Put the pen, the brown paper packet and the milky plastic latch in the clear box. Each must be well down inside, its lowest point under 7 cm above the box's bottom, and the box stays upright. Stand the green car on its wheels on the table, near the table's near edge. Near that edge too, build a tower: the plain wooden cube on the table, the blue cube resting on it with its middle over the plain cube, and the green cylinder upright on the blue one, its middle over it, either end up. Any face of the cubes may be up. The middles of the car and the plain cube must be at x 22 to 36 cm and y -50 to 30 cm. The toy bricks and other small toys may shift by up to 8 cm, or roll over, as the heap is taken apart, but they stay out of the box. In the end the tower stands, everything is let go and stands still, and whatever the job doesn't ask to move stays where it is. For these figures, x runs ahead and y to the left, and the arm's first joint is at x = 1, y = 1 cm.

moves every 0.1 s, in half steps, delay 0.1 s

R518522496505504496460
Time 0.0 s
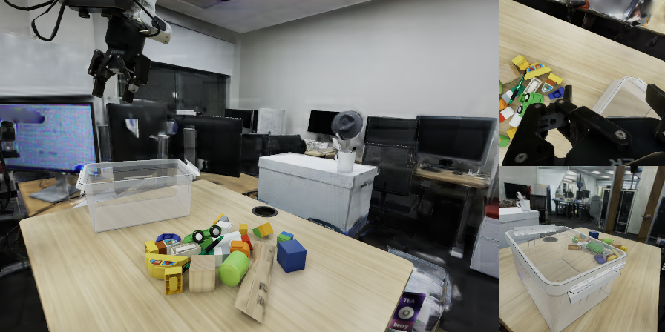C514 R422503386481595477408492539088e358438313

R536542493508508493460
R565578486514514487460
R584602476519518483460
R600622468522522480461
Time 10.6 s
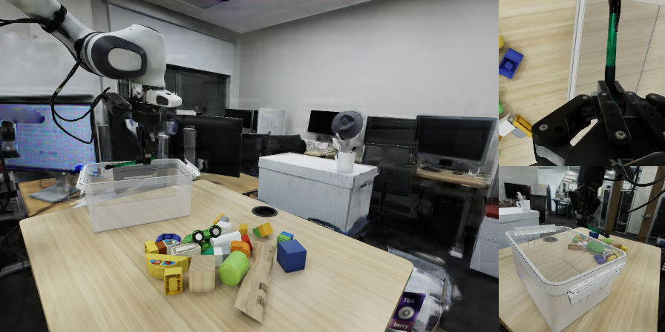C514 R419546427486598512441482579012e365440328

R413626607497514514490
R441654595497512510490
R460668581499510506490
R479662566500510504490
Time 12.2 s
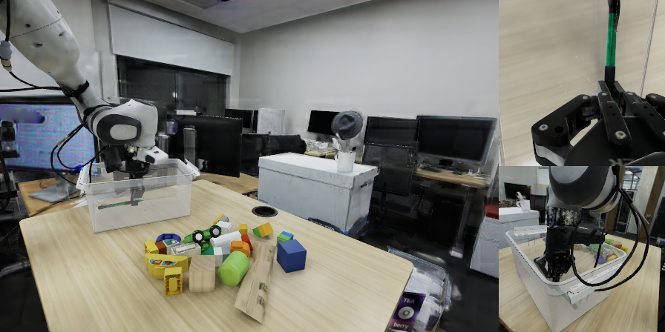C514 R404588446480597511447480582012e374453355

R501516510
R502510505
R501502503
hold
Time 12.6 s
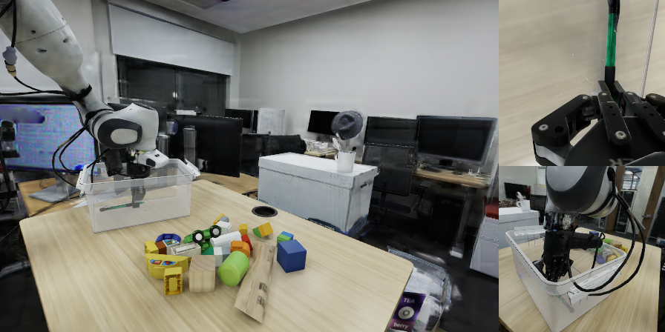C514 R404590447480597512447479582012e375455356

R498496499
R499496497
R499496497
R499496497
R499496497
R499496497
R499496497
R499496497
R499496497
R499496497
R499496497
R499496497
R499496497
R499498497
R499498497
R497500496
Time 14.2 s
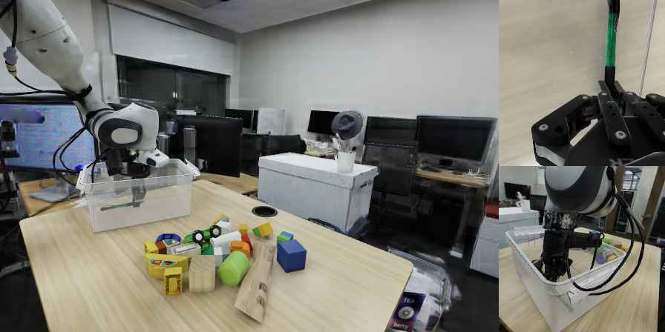C514 R404590448480597512447479582012e375455356

R497500496
R497500496
R497500496499500502538
R497500496499500502538
R500474491499500502537
R505446487499500502527
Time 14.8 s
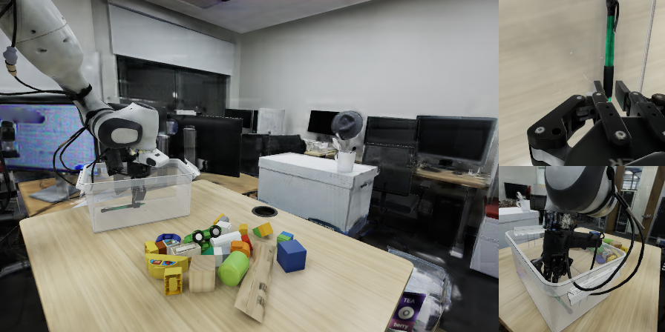C514 R404590447480597512447479582031e374454355

R514402478498500499519
R524366470498500499510
R537344454496500495500
R544334445493502492500
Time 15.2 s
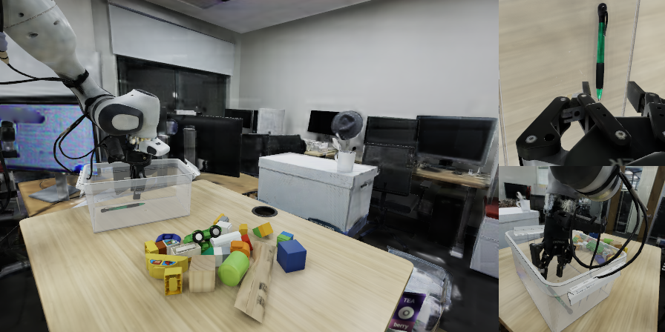C514 R406571445479597511446479581050e371448346

R559340430489502487500
R570350422485502482500
R589376412479502477500
R609398407474500472500
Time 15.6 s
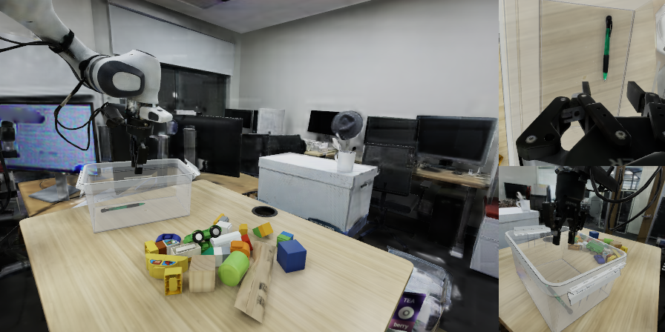C514 R413551435485599506444486581050e367442335

R626436400468500466500
R639466396464500462500
R646496398463500459500
R647514399461498458500
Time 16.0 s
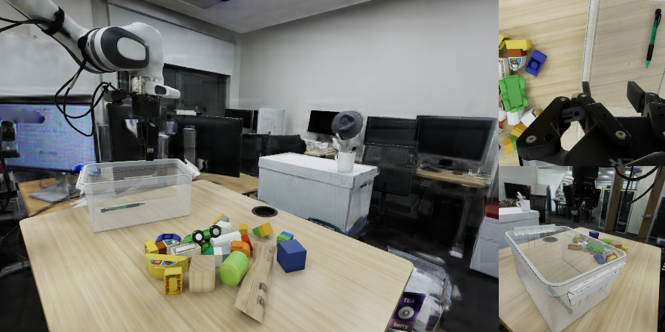C514 R431542418502599490441509580050e366441329

R645536402461498458500
R642556405462498461500
R626586416466498466500
R613608432472498468500
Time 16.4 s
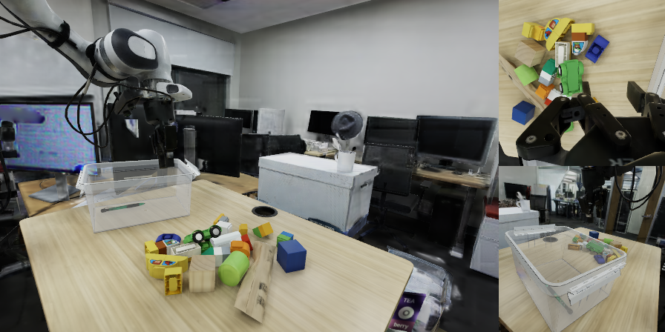C514 R451546401521593471444536575050e369442331

R588620457482498474500
R565624477488498480500
R544608495494498485500
R531590506497498489500
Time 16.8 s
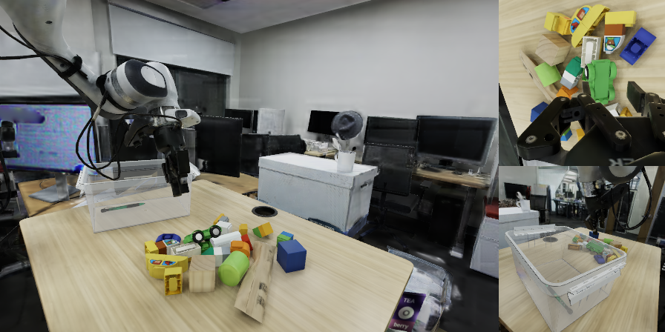C514 R460564393529588462447548570050e374445338

R525558512499498493500
R523532513501498494500
R523516513504498493500
R523508513504500493500
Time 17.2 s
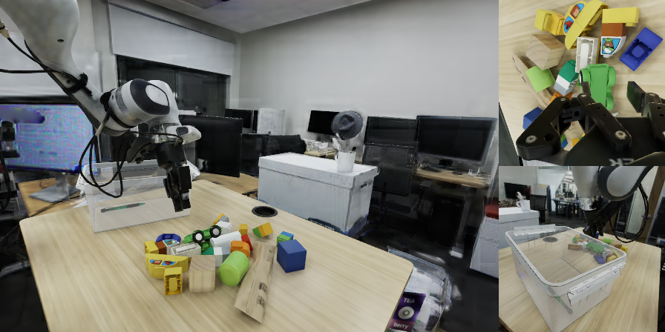C514 R460568393530587461447549570050e376446341

R521508512504500493500
R521508512503500495500
R518508510
R514508508
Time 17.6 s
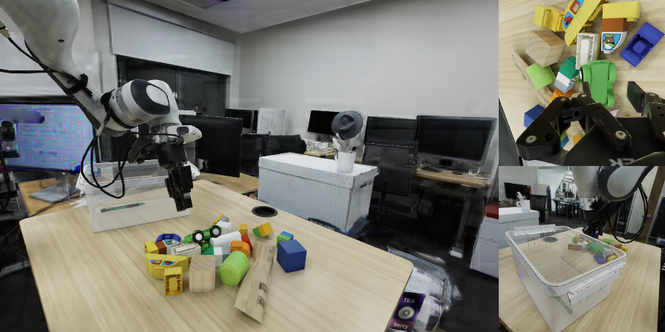C514 R462569394531587463448549570050e377447341

R510506508
R506504506
R504500505
hold
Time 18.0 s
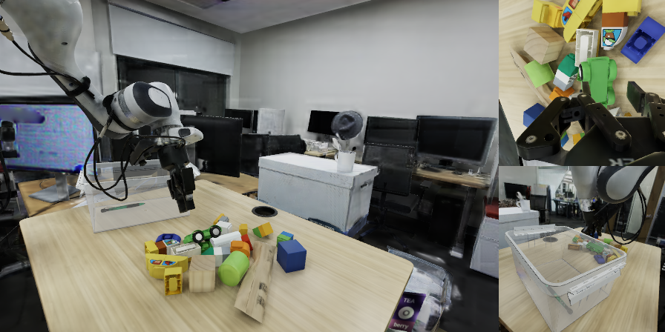C514 R463570395532587463449549570050e377447342

hold
hold
R496498498
R496500498
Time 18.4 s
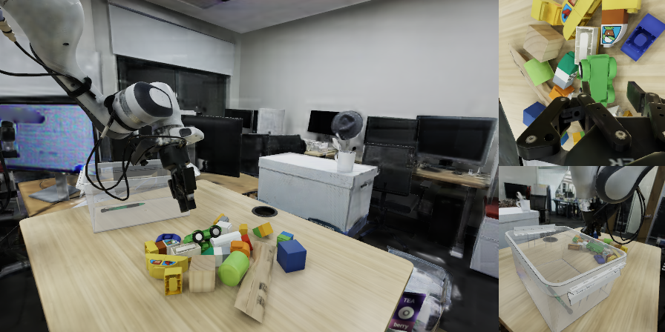C514 R463569395532587463449549570050e378447342

R496500498
R496500498
R496500498
R496500498
R496500498
R496500498
R496500498
R496500498
R496500498
R521502507500498500538
R547502519501498498538
R565512522501498498534
R579520523501498498526
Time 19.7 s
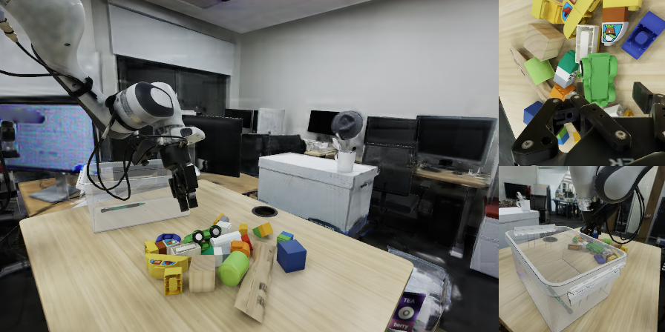C514 R466569396533587463449549571071e379449343

R567534514500498500517
R553544507502498501508
R540548502
R533548498
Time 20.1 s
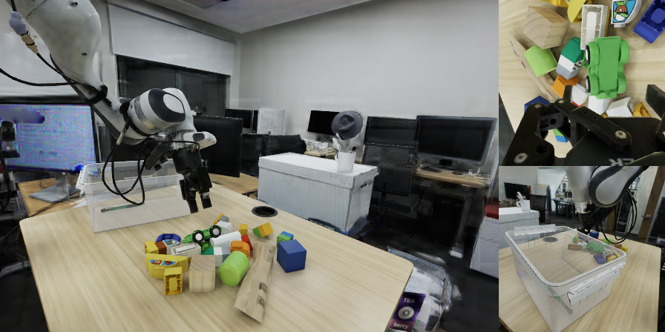C514 R473575395532587462450550571088e383452348

R532546495
R531544494
R531542494
R532542492
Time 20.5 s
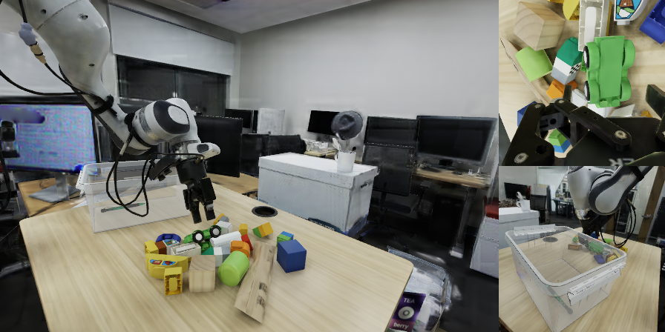C514 R475581393531587462450549571088e386455350

R531540494501494498500
R529536493501494498500
R523524499
R520514504
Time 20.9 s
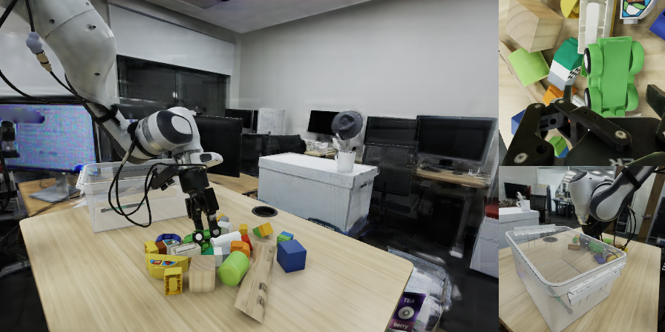C514 R477586391531587461449550570088e388456351

R518506508
R518500510504496497500
R516500509504496497500
R517500507
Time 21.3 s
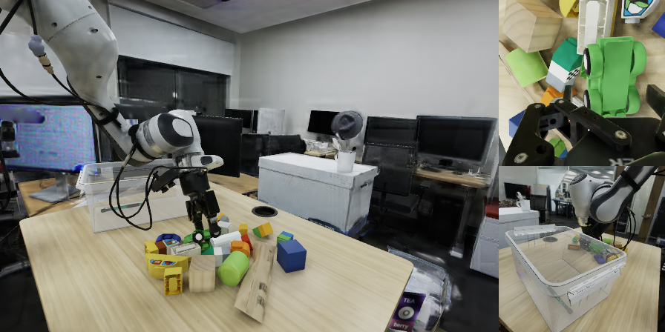C514 R477586392532587462449550570088e388457352

R513502505
R510502503
R506502501
hold
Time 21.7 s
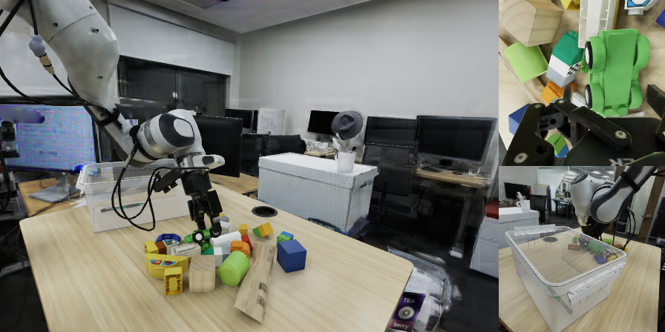C514 R479587392533587463448549570088e389457352

hold
hold
hold
hold
R498500499500500500460
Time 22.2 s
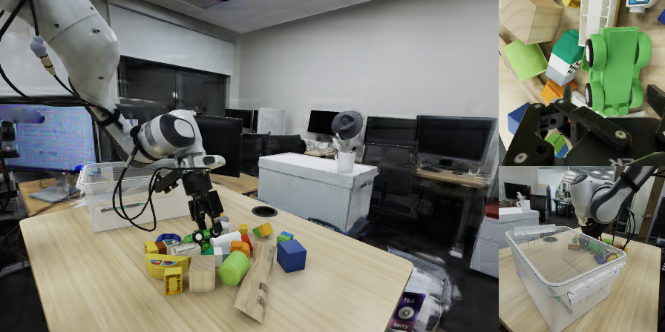C514 R479587392533587463448549570088e389457352

R498498499500500500460
R498498499500500500460
R498498499500500500460
R498498499500500500460
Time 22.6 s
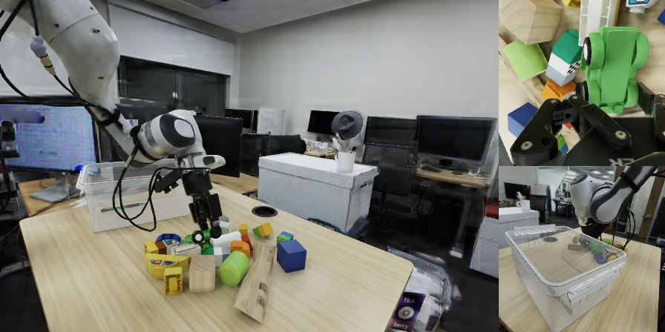C514 R479587392533587463448549570064e389457352

R498498499500500500460
R498498499500500500460
R498498499500500500460
R498472499
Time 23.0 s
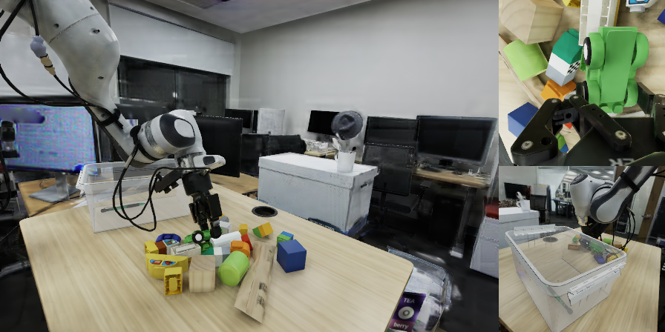C514 R479586392533587463448549570064e388457351

R498446499
R484406484512500511490
R469372465524502522490
R433388422534502533490
R398414382541502538490
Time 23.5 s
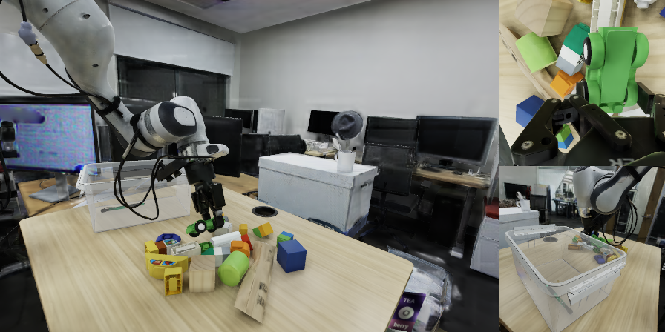C514 R480573389525593473444537574064e384450341

R369454357542500539490
R353480353544498536490
R349494355545498534490
R352498359544498531490
